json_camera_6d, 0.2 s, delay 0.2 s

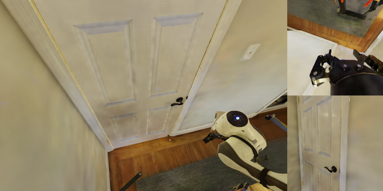R 413 245 816, 16 45 88, -85 52 -11, 88. Camera 1101, 0 -62 -79
{"arm": {"position": [0.413, 0.245, 0.816], "rotation": [0.502, 0.730, -0.465, -0.850, 0.517, -0.106], "gripper": 0.088}}

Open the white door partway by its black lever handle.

{"arm": {"position": [0.390, 0.216, 0.867], "rotation": [0.626, 0.674, -0.392, -0.722, 0.691, 0.035], "gripper": 0.088}}
